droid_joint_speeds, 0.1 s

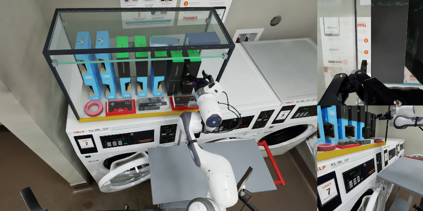R joints 91 -55 -90 -90 -58 173 2, 754 -300 284, 99 3 -14, -3 100 0, 74. Camera 4 -12 1028, 58 -8 -81, -5 -100 7

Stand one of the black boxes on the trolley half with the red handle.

[0.17, -0.02, -0.09, 0.15, 0.01, -0.02, -0.02, 0.04]
